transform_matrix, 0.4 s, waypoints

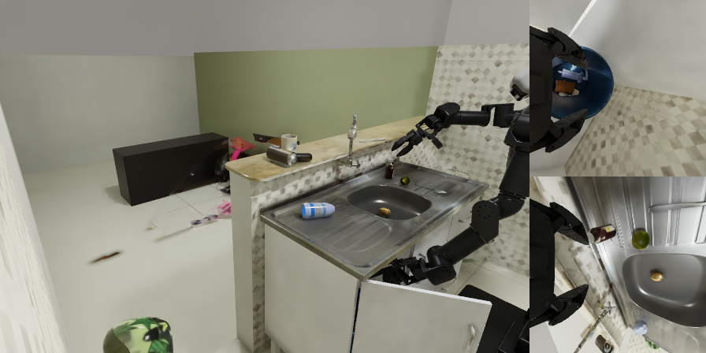R 616 -47 848, 51 48 -71, -8 85 52, 92. L 379 516 405, 71 33 -62, 52 -84 15, 92. Camera -187 1546 1346, 72 -60 -36, -64 -77 0
right matrix: -0.855 -0.082 0.511 0.616 0.206 0.851 0.482 -0.047 -0.475 0.518 -0.711 0.848; gripper: 0.092
left matrix: 0.471 0.524 0.710 0.379 0.430 -0.839 0.334 0.516 0.770 0.148 -0.620 0.405; gripper: 0.092

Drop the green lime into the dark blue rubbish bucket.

right matrix: -0.725 0.486 0.489 0.657 0.680 0.620 0.392 -0.071 -0.112 0.617 -0.779 0.888
left matrix: 0.470 0.522 0.712 0.379 0.429 -0.840 0.332 0.515 0.771 0.149 -0.619 0.405
